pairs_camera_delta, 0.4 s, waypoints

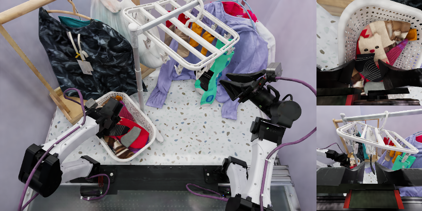R 232 -91 664, -71 -69 13, 68 -61 41, 33. L -248 98 958, -36 2 93, 67 -69 28, 78. Camera 957, 1 -49 -87

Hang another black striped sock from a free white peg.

R: position x=+0 y=+0 z=+0 grip=+1 | L: position x=+1 y=+7 z=+9 rotation rx=-2.0 ry=+0.7 rz=+0.2 grip=-1
